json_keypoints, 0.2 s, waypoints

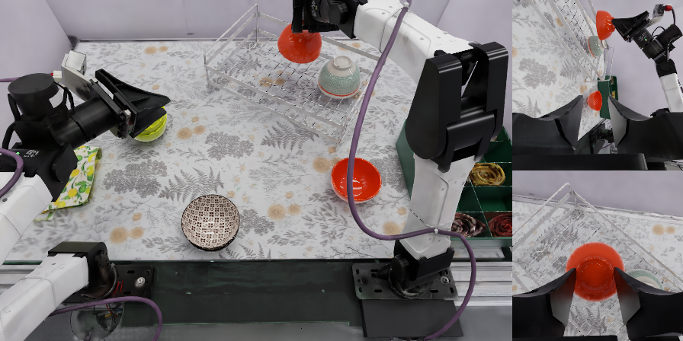R 546 -126 217, 83 23 -52, 21 -97 -9, 54. L 277 172 240, 77 -60 -22, -7 -41 91, 37. Camera -136 -8 706, 50 0 -87, 0 -100 0
{"right": {"points": [446.9, -152.5, 278.5, 538.5, -89.6, 220.0, 553.8, -161.4, 213.2]}, "left": {"points": [184.9, 244.3, 265.8, 275.2, 160.3, 265.5, 278.9, 183.7, 213.8]}}

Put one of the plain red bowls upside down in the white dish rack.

{"right": {"points": [466.5, -150.3, 273.3, 563.7, -111.7, 212.1, 570.6, -144.3, 211.6]}, "left": {"points": [184.6, 244.6, 265.4, 274.5, 160.1, 265.2, 278.1, 183.9, 212.5]}}
